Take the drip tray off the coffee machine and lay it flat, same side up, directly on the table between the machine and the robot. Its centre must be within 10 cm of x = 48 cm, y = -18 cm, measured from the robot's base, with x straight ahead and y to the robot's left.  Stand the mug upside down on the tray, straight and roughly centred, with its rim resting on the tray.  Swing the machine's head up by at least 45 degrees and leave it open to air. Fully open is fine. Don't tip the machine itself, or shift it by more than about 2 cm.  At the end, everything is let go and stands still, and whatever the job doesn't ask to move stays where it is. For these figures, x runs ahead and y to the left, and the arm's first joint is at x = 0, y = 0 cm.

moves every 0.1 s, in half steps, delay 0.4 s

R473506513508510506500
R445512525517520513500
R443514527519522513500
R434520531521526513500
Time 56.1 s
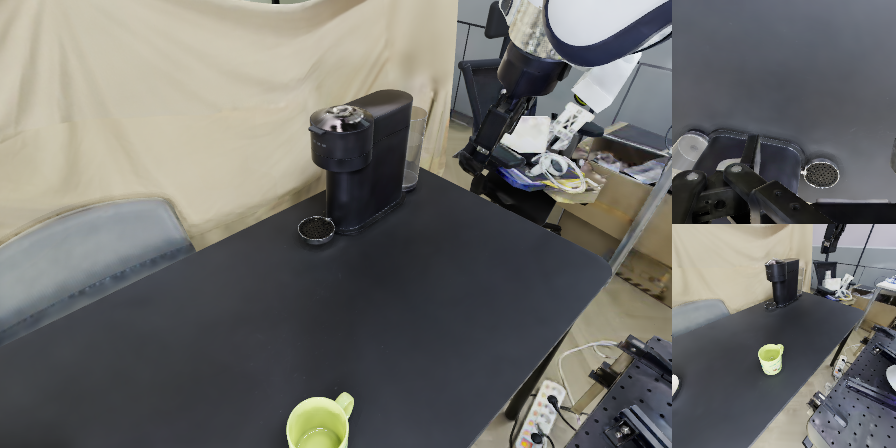C539 R560576389494597524438516423085e616484270

R430522538525530515500
R444516535523526513500
R440520537523526513500
R434518541525530515500
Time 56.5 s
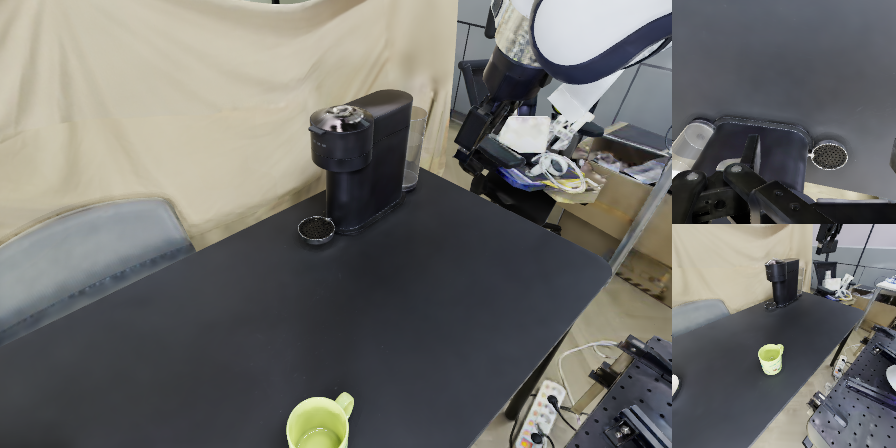C539 R553577392491595530431516429085e615484271

R446514539523526513500
R436518539523526515500
R430518544525528519500
R440512541521524515500
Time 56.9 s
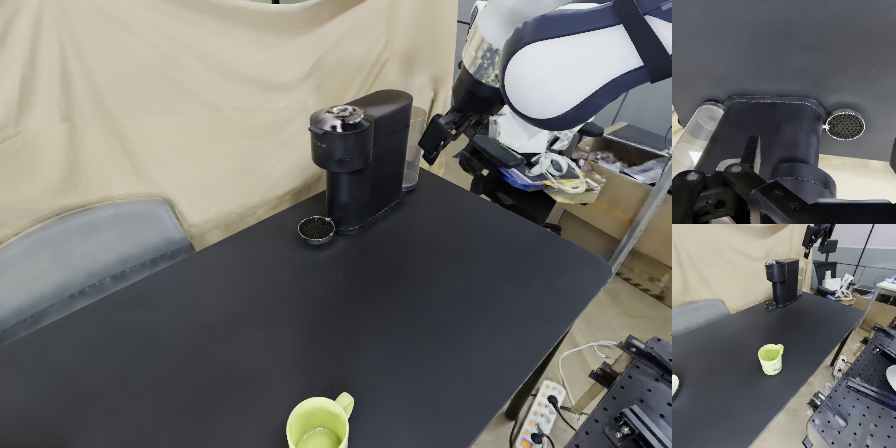C539 R543579396489590542421518441085e609483275

R430512546521526517500
R426510550523528519500
R438504547519522517500
R450504539515516515500
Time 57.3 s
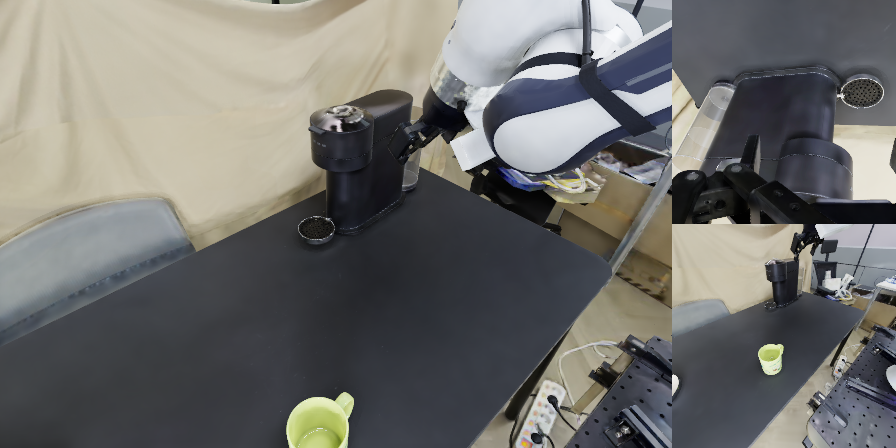C539 R534582400490584554413519455085e603483280

R442506543517520515500
R428508550523526517500
R434508545521524515500
R428510550521526515500
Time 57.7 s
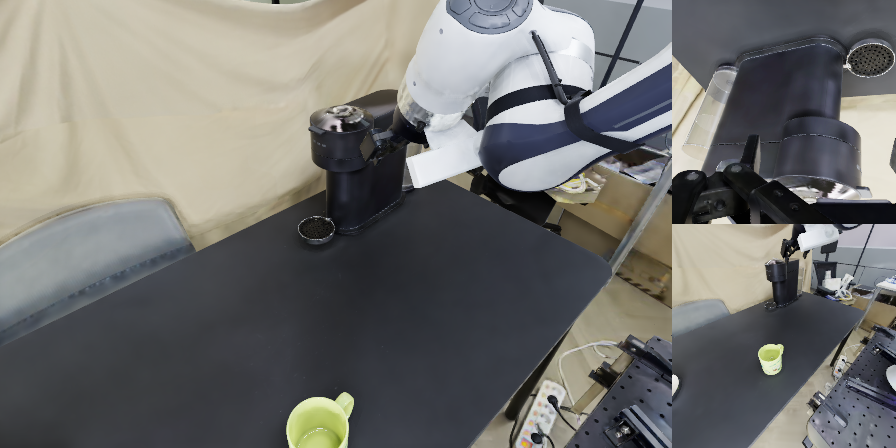C539 R525585403491578563407516467085e598484286

R430508550521526515500
R430506550523526515500
R446504539517518511500
R452502535514516509500
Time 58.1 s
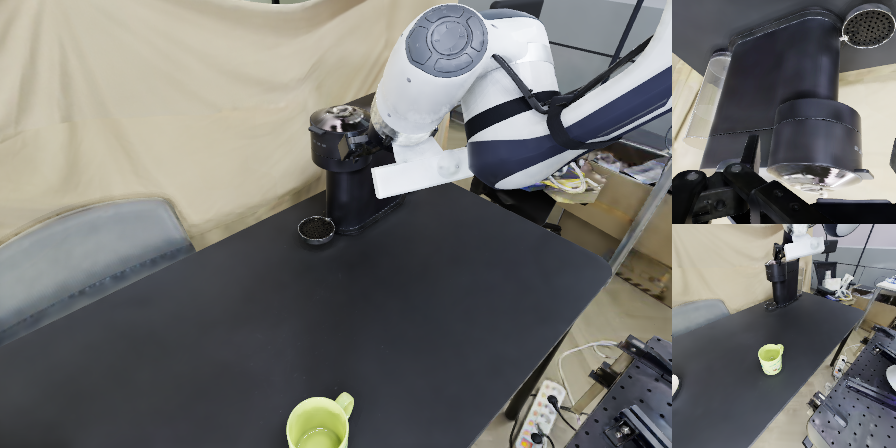C539 R517587407493571570403511478085e594486294

R460500532514514507500
R464498532514514507500
R465498528512512507500
R469498524512510505500
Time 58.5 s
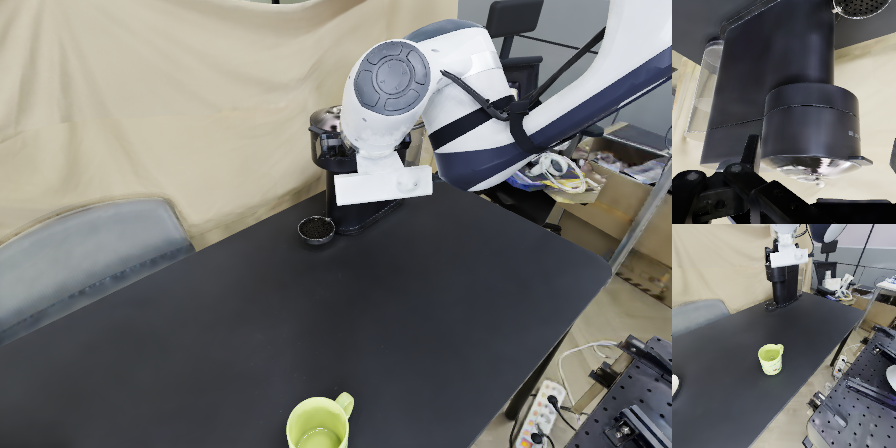C539 R509589411496565576401506490085e590488301

R471498524510510503500
R473498521510510503500
R473496521510508503500
R475496519510508503500
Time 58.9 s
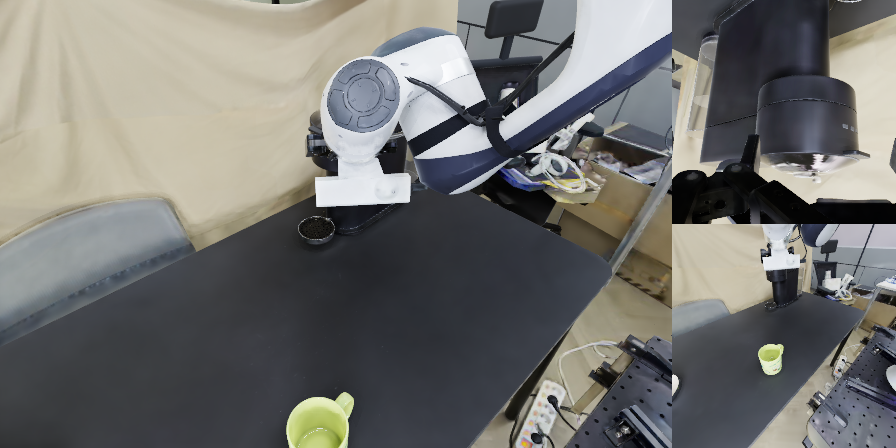C539 R505589414498561579400503496085e587490305

R483496517508506502500
R487494515508504502500
R491492512506502500500
R493492512506502500500
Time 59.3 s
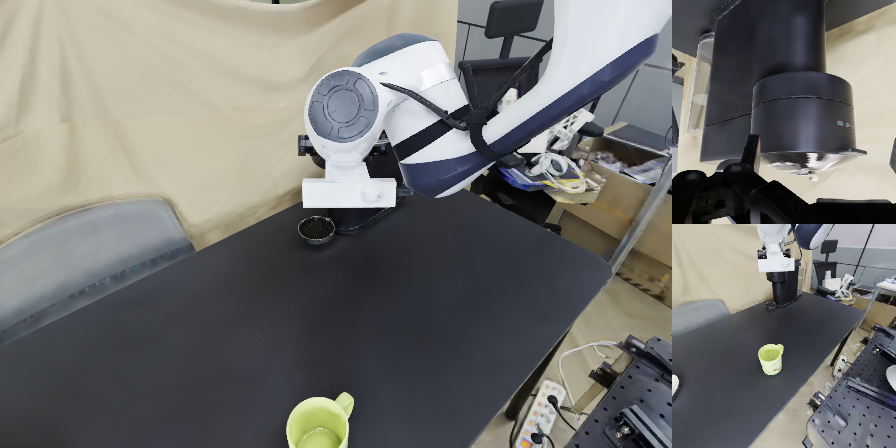C539 R502590415501559581400501500085e585492308

R495492510
R495492510
R494494508
R494496506
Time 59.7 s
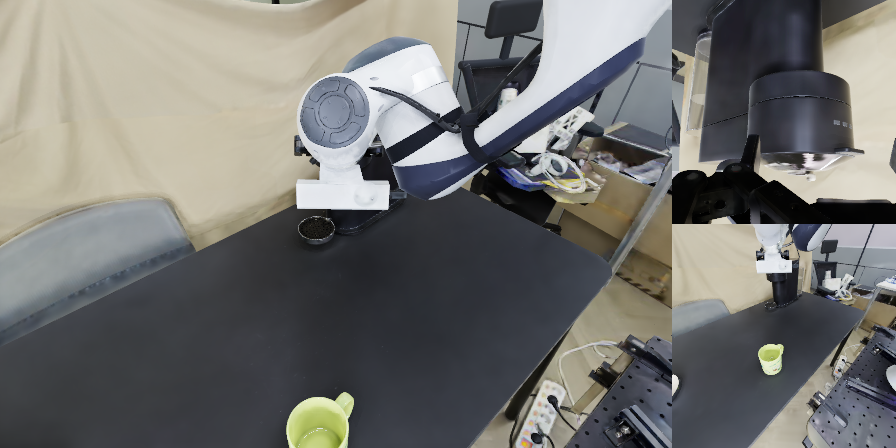C539 R501591416501558581400500501085e584493309

R496498504
R500500502
hold
hold
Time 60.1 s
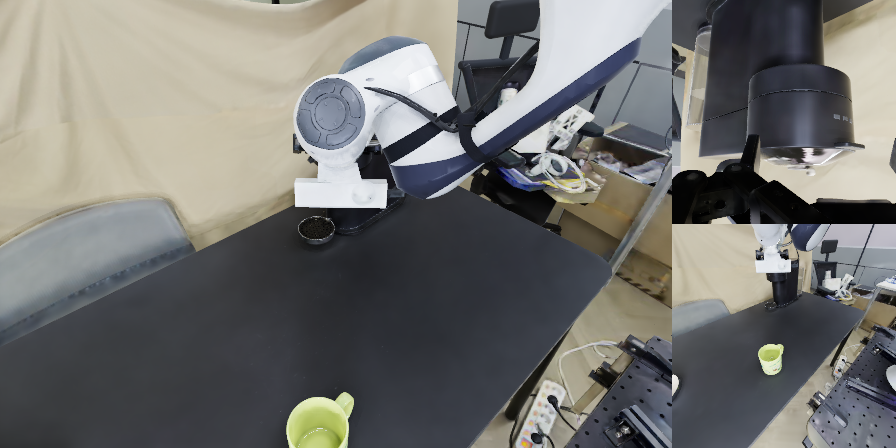C539 R500590417502556583400500502085e584493309

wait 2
R481508519508502500500
R460516538516504499500
R439528553522506499500
R444530545516506499500
R439536553516506499500
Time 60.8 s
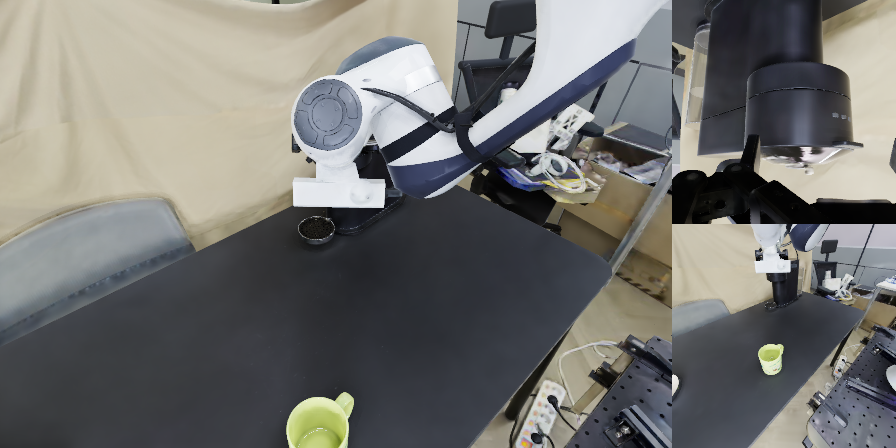C539 R500589417502556583400500502085e583494310

R439534561520506499500
R434532571524508499500
R447528557518506499500
R441532557518506499500
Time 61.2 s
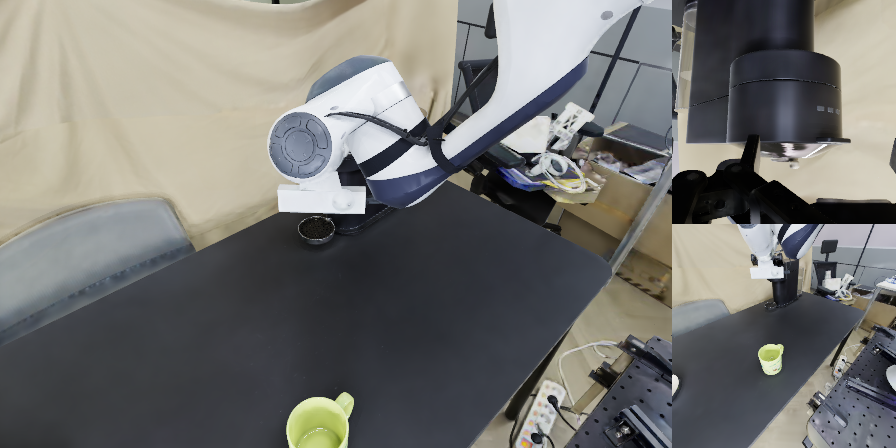C539 R493592422505547588400501505085e577499316

R439530563520506499500
R431528570524508497500
R445526557518506497500
R465522556512504497500
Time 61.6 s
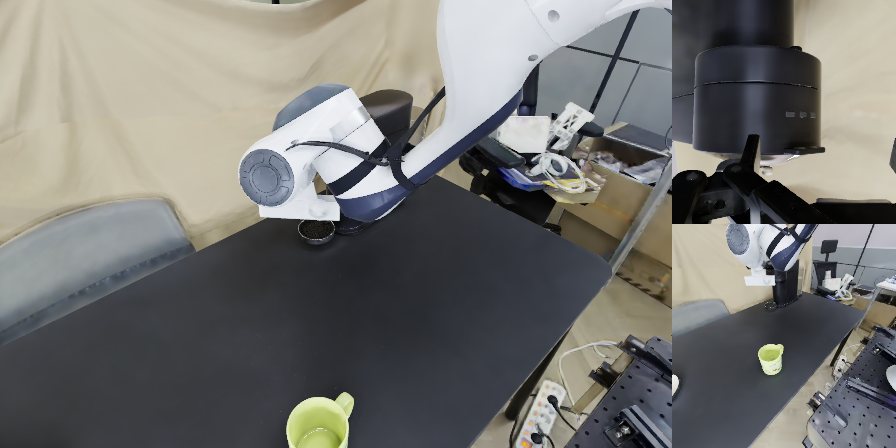C539 R486595429508538592400500508085e570506322

R483514559
R499500558
R507494552
R504492534
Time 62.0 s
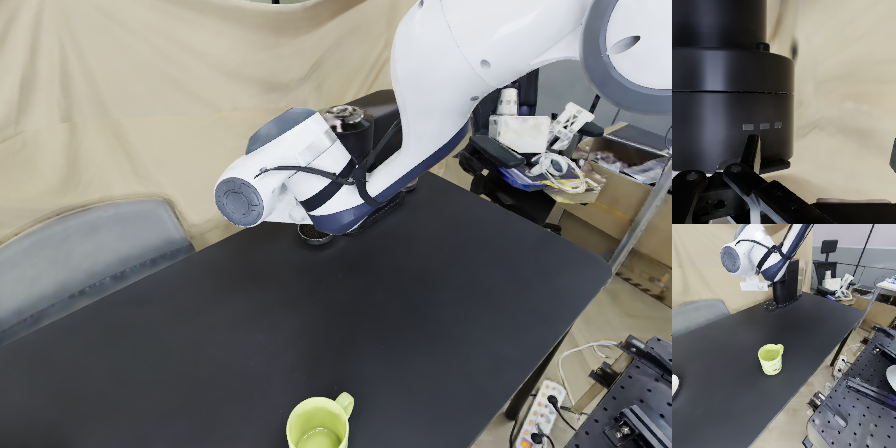C539 R478599437511528595401500511085e561518327

R499492520
R495488510496496496500
R494486508494494496500
R494476504490494501500
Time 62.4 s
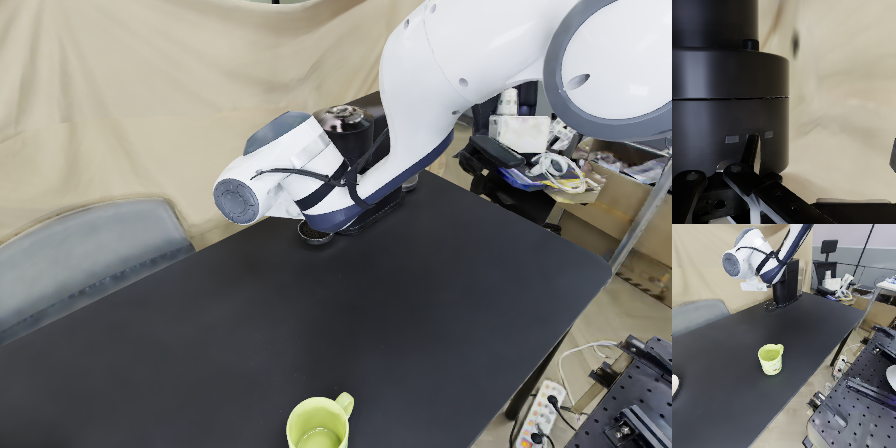C539 R478599444513524596401499514085e559523330

R494468502484494505500
R498454500477494511500
R502436498473496515500
R506412502469496520500
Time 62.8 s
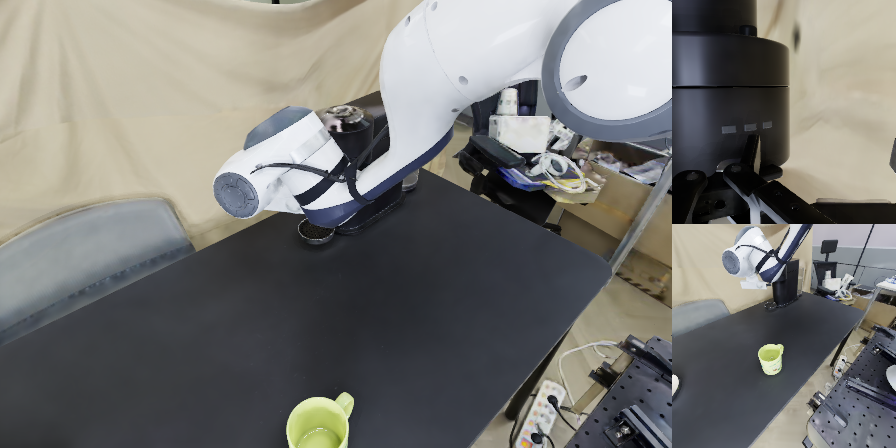C539 R478597446513524596401498514085e559523330

R508394504467494524500
R515380511465494528500
R523374517465492530500
R531372526465492530500
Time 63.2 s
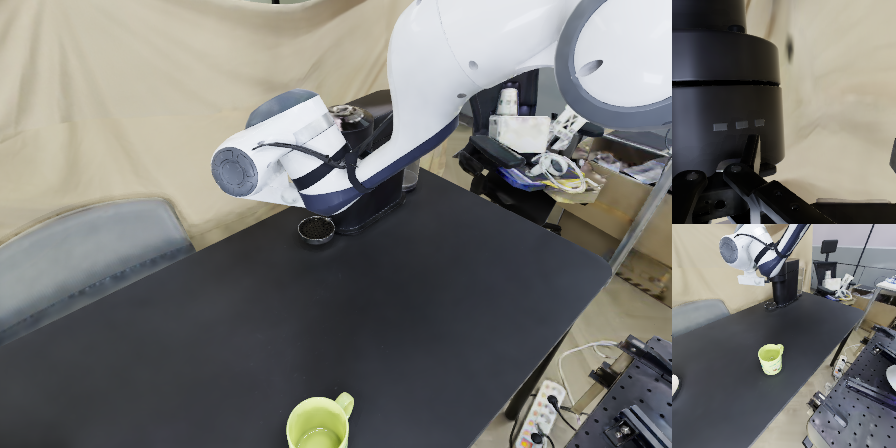C539 R476594445511533594401491515085e562520330

R538376532465492530500
R546384540467494530500
R550392543469494530500
R552406545473494527500
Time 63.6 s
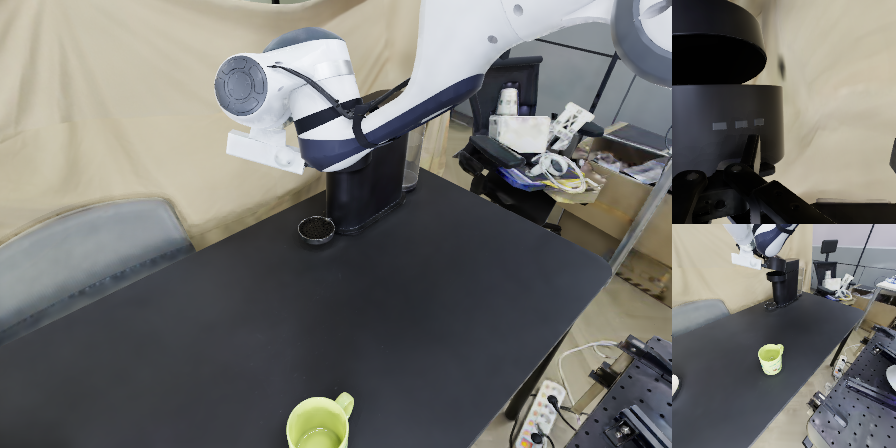C539 R476584446505548588404479517085e568514330

R552418545475494523500
R546434540481494519500
R542446536487494515500
R512462505490490503500
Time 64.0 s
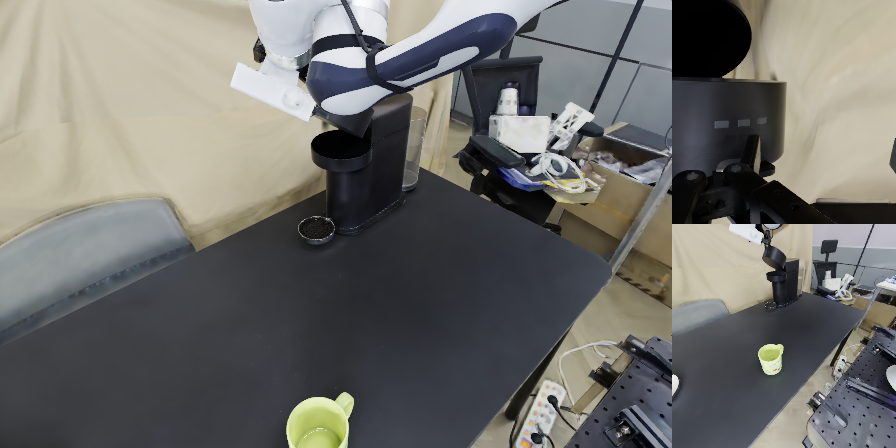C539 R480569449493565576409464522085e577509330

R487472479492486494500
R469490451491484488500
R462506430489484487500
R471508437491488488500
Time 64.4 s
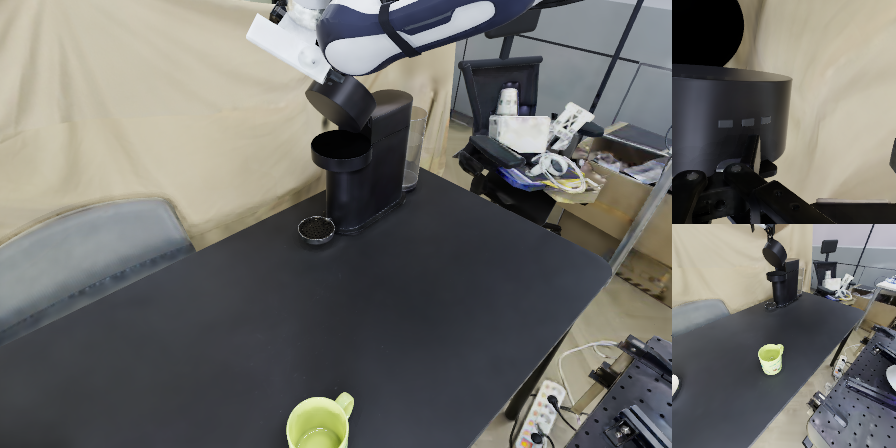C539 R484561453486572568413458526085e582508332

R482524431491490488500
R496538428491490488500
R504548422491490488500
R510556417491490488500
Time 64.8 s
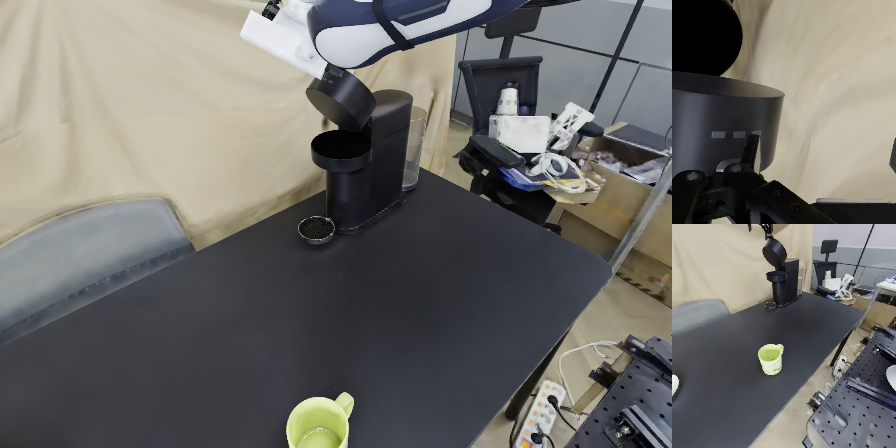C539 R480561449484574565410462522085e582508331

R512558415491490488500
R514558419493490490500
R518564431493490490500
R523572445494490492500
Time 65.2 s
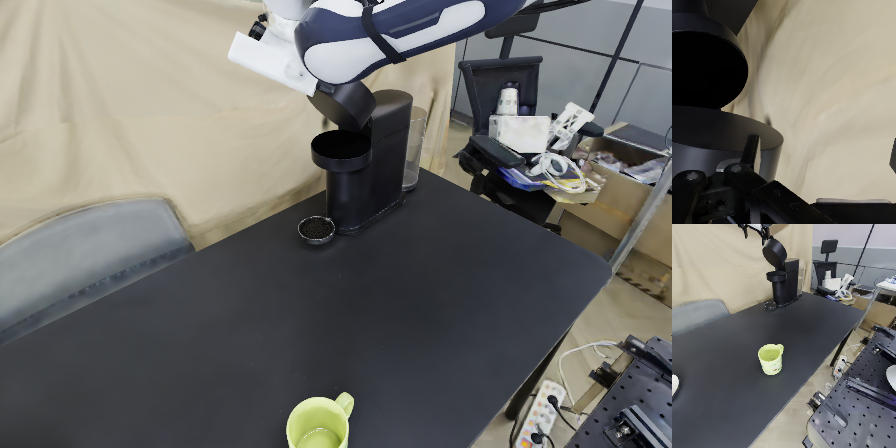C539 R476568440486577562408467519085e580507330

R526574457496490494500
R528578469496490494500
R531578478498490494500
R529582482498488494500
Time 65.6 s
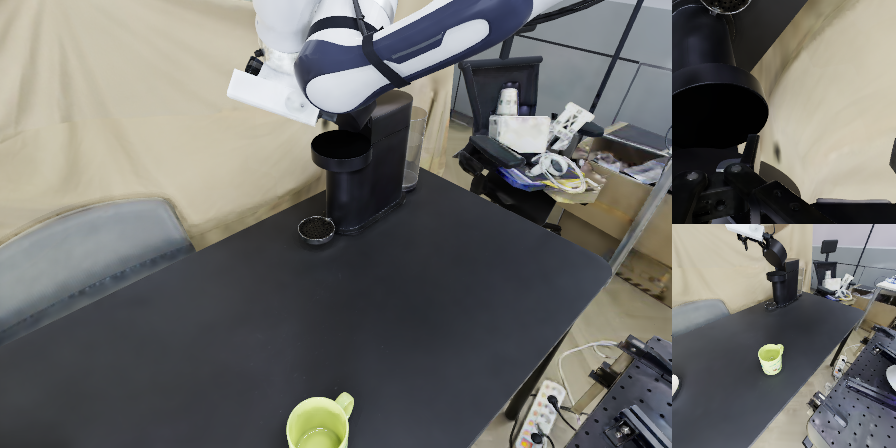C539 R476579431488581558405475516085e580505328

R517556489500490496500
R513560489498490496500
R511566489498490496500
R513580489498488496500
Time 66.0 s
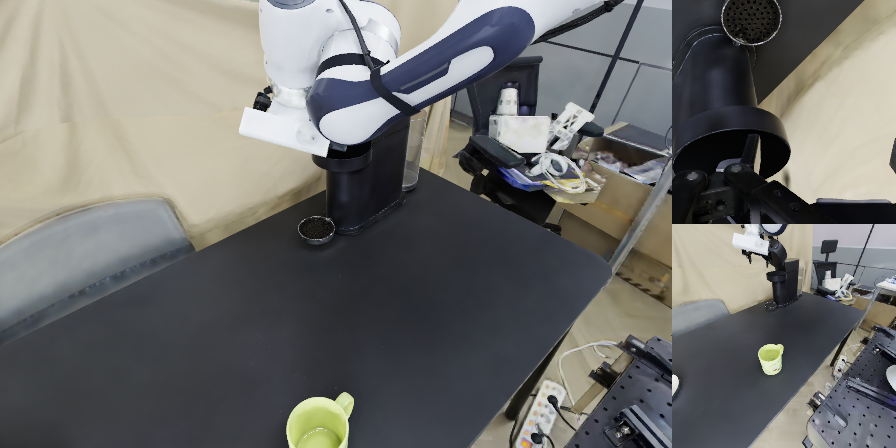C539 R480593426490584554403480514085e581505328

R510562493498490498500
R510566495498490498500
R508568500498490496500
R508580498498488496500
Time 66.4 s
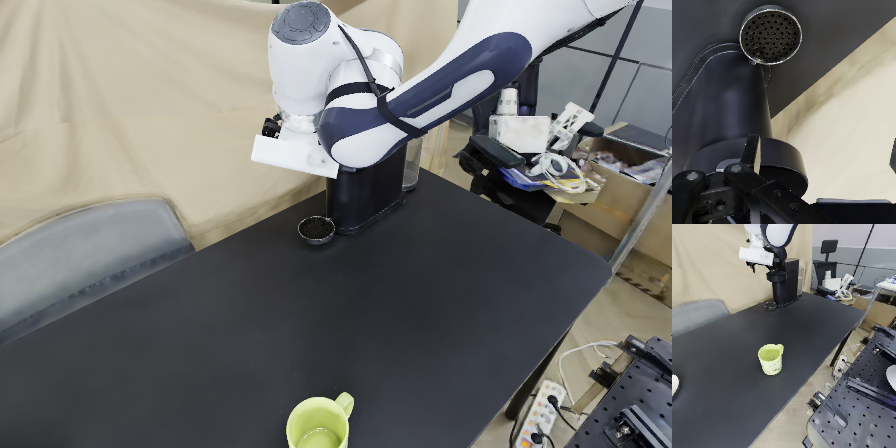C539 R483603424492585552402484511085e580507330

R506590502496488494500
R504596506496486494500
R503594512496486494500
R495562514498488498500
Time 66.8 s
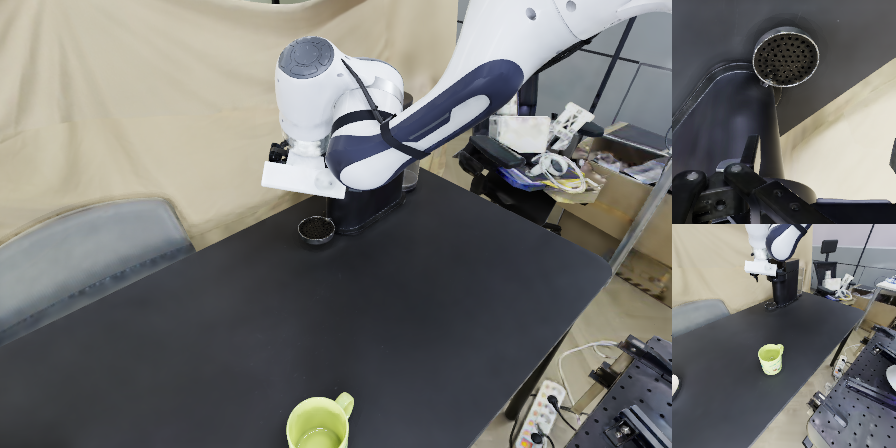C539 R485613424494586550401488509085e579510332

R491562518498488498500
R491566522498486498500
R491572522498486496500
R491560520498488498500
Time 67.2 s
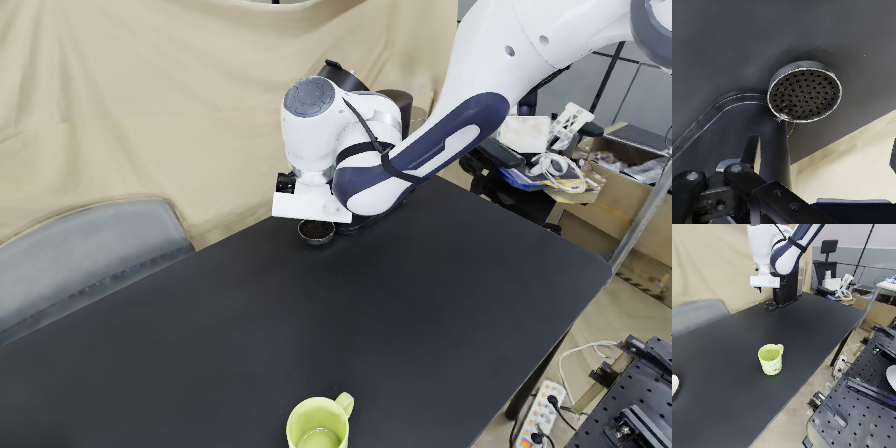C539 R488629422497588547400493505085e577516337

R489554521498488498500
R487544521498488500500
R487538521500490500500
R489534521500490500500
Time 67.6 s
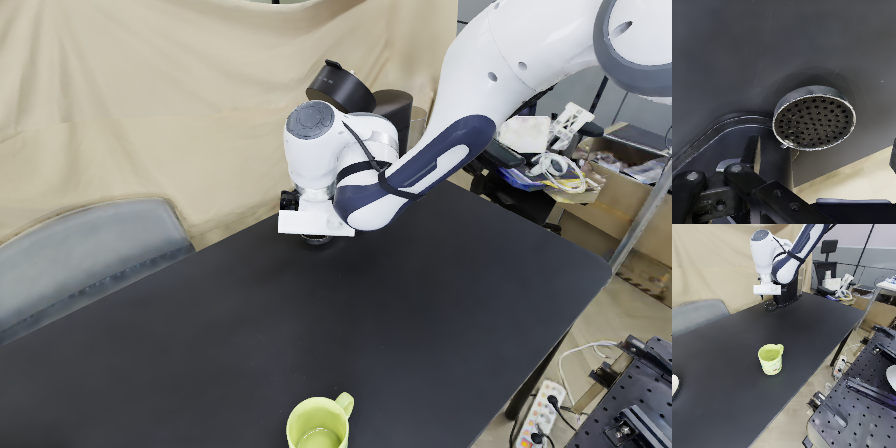C539 R489640423498590544400497502085e574522340

R489528519500490500500
R489522517502490502500
R489518517502492502500
R489514517502492502500
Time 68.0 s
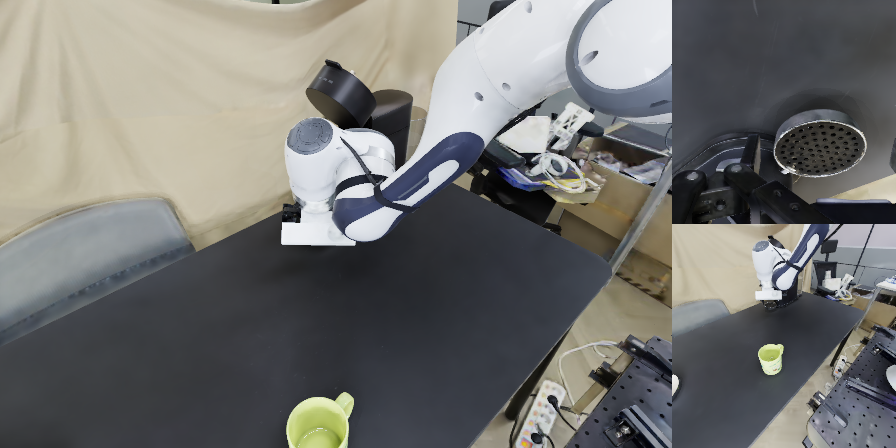C539 R489648424499591542400499500085e573527343

R489514515502492502500
R491514514502492502500
R491508514502492502500
R491502514502492502500
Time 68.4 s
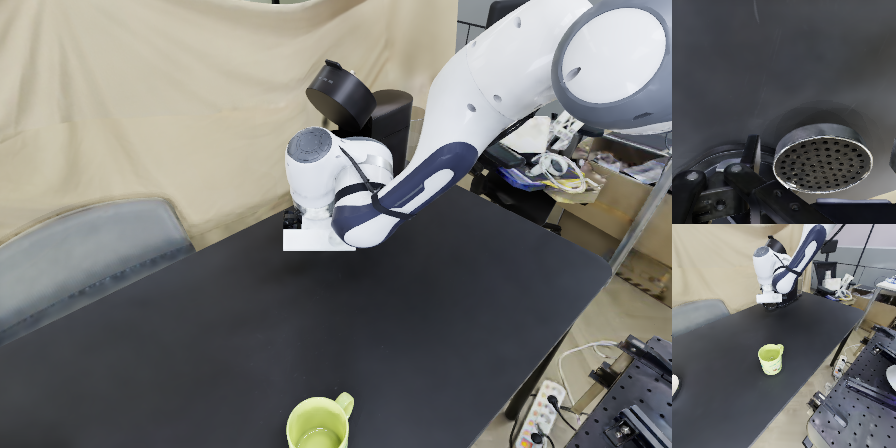C539 R490652425500591542400501498085e572530344

R489498515502492504500
R491496512502494504500
R491494510502494504500
R491496510502494504500
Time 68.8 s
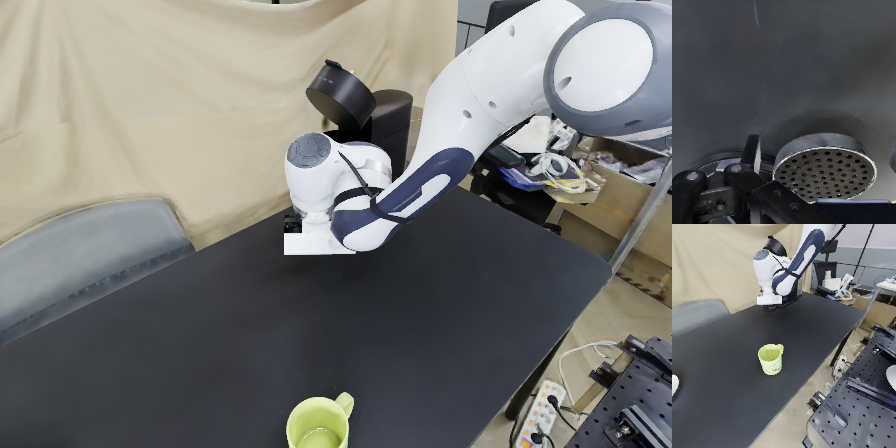C539 R490655425500591541400501498085e571532344

R492496508
R496498506
hold
hold
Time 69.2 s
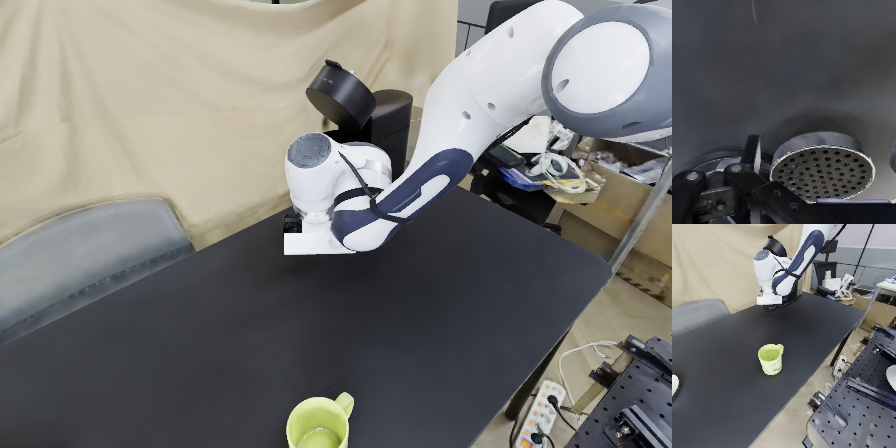C539 R489654426499591542400501496085e571533344

hold
hold
hold
R498524498
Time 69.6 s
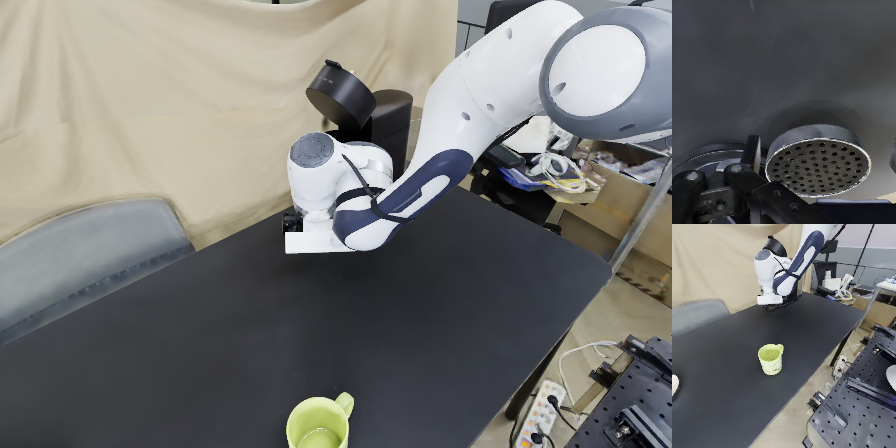C539 R488654427498590543400500494085e571533344

R496548500
R496562506
R495566512
R493550522
R494532530
R492514536
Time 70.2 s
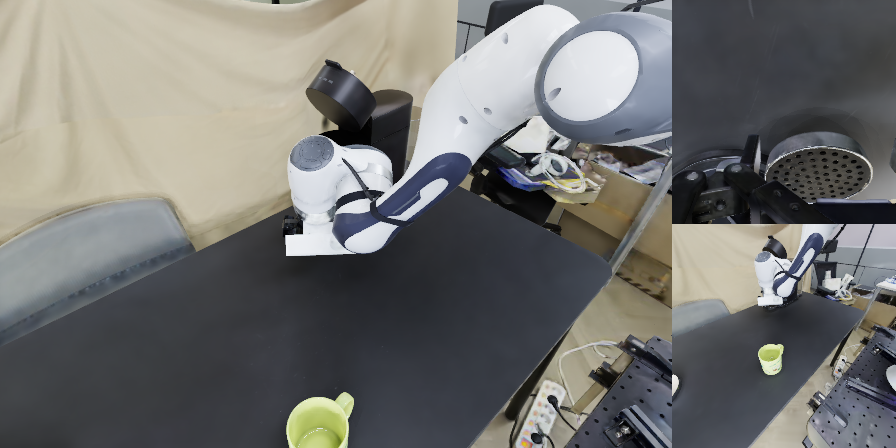C539 R488657427498591542400500494085e570534345

R494504536
R495502528
R497502524
R499502522
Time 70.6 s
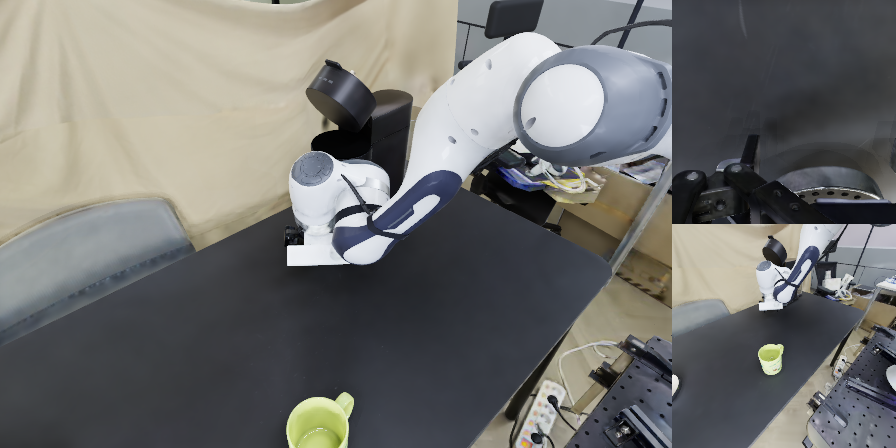C539 R488665429498591542400500494085e568541346

R501502522
R503502522
R503504522
R503502522
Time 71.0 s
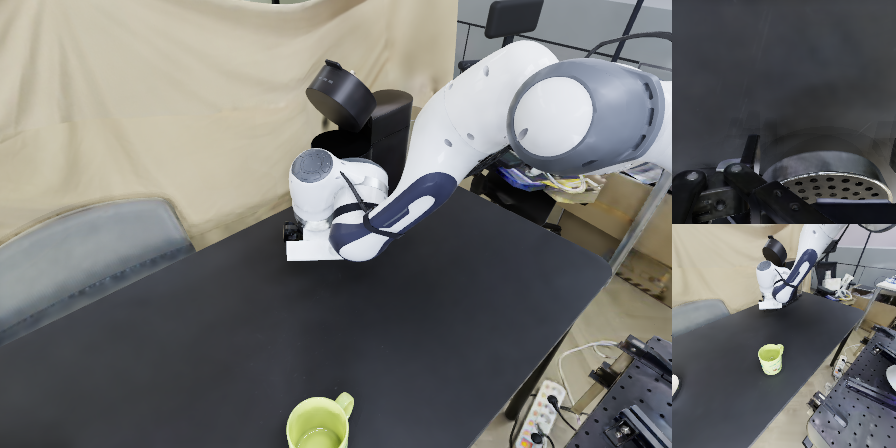C539 R487664433497590542400499494085e568543347

R503500520
R501498516
R501496514
R501496512
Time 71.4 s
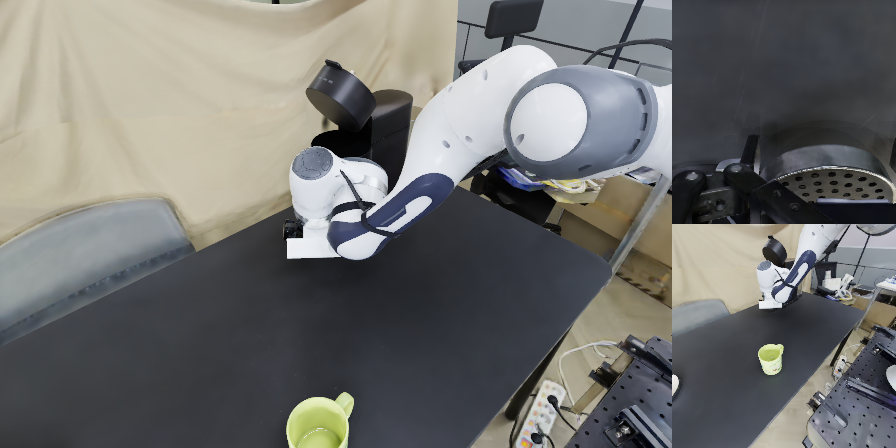C539 R487665435497591542400499494085e567545347

R501496512
R501496512
R501494512
R501494512
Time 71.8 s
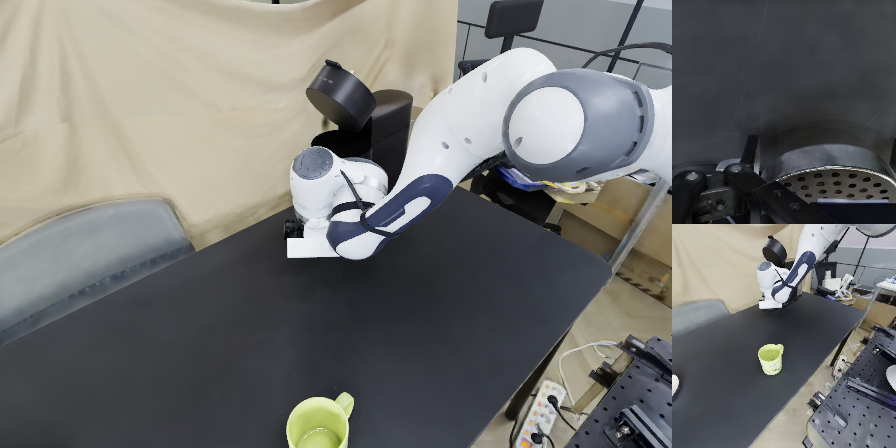C539 R487665436497591542400499494085e567546348

R501494512
R501494512
R501494512
R501494512
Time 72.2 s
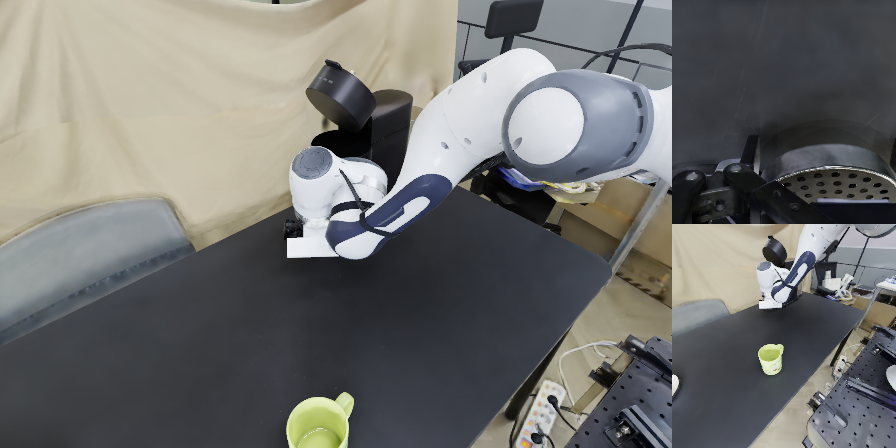C539 R487665436497591542400500494085e567546348

R501494512
R501494512500500500476
R501494512500500500476
R501494512500500500476
R501496512
R501496512
R501496512
R501496512
